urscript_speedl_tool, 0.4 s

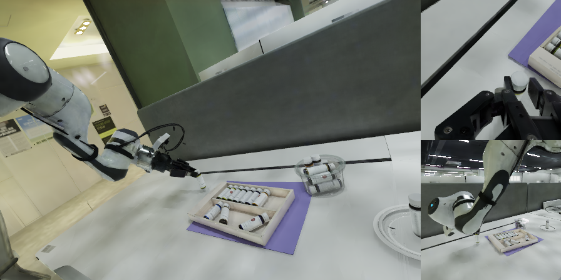R -184 290 749, 77 64 -4, -3 -4 -100, 22. Camera 374, -10 24 96, 93 38 0

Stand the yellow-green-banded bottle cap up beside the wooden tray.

speedl(in_tool([-0.024, -0.006, 0.019, 0.01, -0.02, 0.10]), a=5)
rq_move(255)
